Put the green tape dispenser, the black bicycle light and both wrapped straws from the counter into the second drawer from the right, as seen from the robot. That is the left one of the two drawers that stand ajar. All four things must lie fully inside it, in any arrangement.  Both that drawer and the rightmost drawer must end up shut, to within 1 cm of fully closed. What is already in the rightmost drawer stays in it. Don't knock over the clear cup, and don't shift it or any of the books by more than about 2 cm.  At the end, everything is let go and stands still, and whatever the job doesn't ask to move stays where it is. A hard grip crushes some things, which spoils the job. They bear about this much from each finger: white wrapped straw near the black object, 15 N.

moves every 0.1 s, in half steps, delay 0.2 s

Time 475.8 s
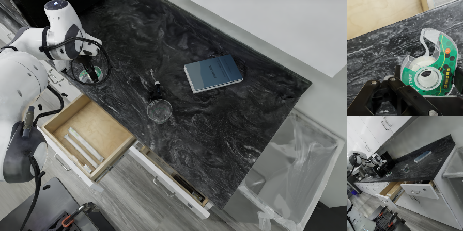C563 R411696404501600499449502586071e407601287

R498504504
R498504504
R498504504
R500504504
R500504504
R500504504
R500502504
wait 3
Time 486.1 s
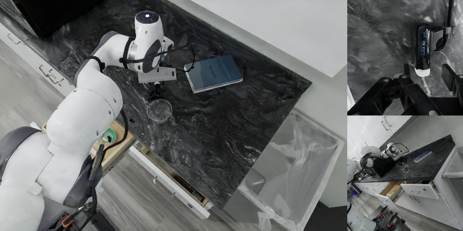C563 R481698395503600503401503489049e434616283

R500542510
R501532514
R501522514
R501516514504498500460
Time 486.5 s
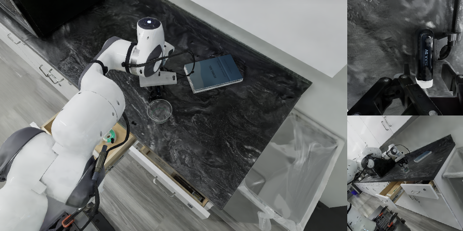C563 R481704394502600502401502489049e435617283

R500514512504498500460
R500512512504498500460
R500512512504498500463
R500512512504498500473
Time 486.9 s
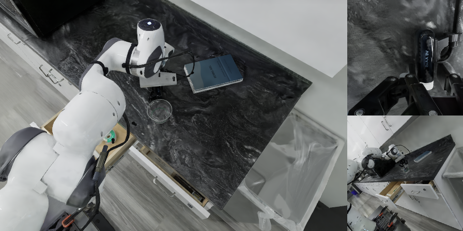C563 R481704394502600502401502489027e435618283

R500512512504498500477
R500496510504498500477
R500480508504498500477
R500460506
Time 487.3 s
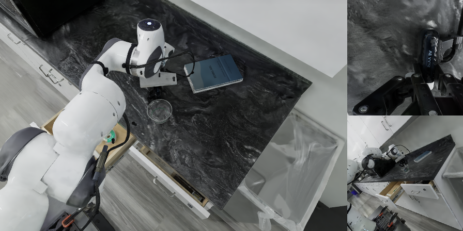C563 R481704394502600503401503489023e435618283

R498442504
R498434504
R496436500
R492452496
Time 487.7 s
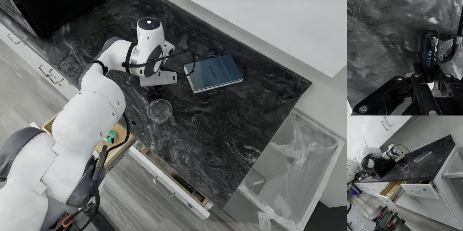C563 R482701396504600505401504489023e435617283

R492466494
R490478494
R490482494
R490482494
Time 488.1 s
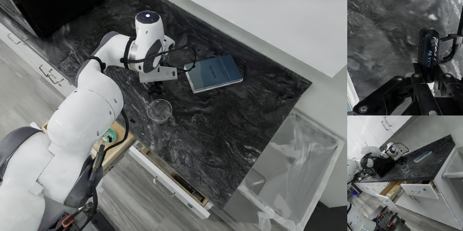C563 R482697396504600505401505489023e434615283

R490482494
R492484496
R494486496
R496492498
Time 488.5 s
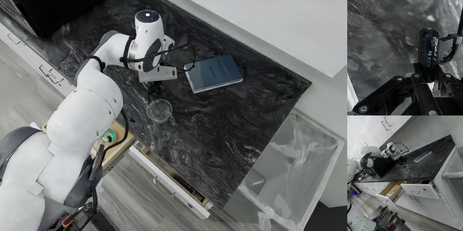C563 R481696395504600504401504489023e434615283

hold
hold
hold
hold
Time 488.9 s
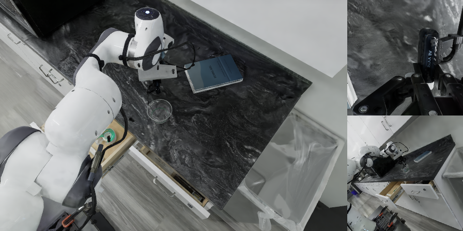C563 R481694395503600504401503488023e434614282

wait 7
R480494489500506500490
R457484480500510500490
R412478455500526500490
R375472433500538500490
R344474406498554498490
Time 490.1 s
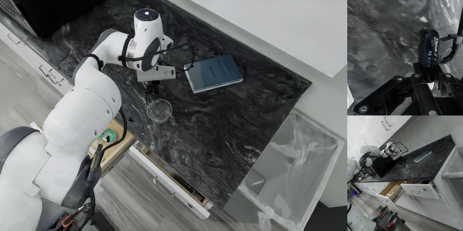C563 R477694395501600504400502491023e433609280

R330480384496566498490
R323492370494578496490
R325502362494586496490
R331514366496592494490
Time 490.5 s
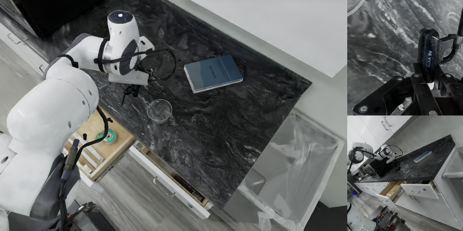C563 R453692386500600503402499520023e426593273

R337520370498596492490
R349532377500596492490
R358540385502594492490
R376568404502590492490
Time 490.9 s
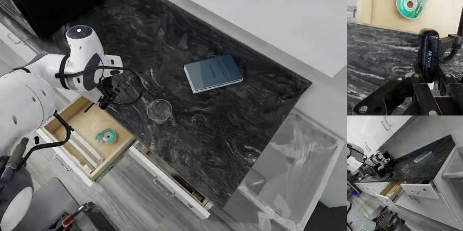C563 R426697371501600499421501561023e415579265

R393590424502586492490
R420620455502580494490
R443640482504574494490
R466646507504562494490
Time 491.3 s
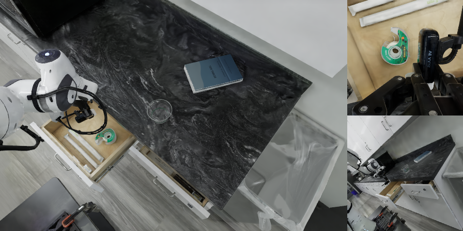C563 R407709358502600497454503589023e407576264

R479646523504552494490
R489628532504540496490
R494608542504532496490
R496582544504522496490
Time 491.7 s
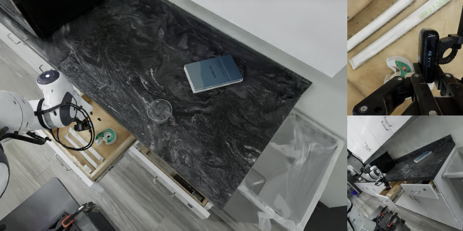C563 R403730357502600496481504598023e406583273

R498564542504516496490
R497538534504510496490
R497520528504506496490
R497508522504504496524
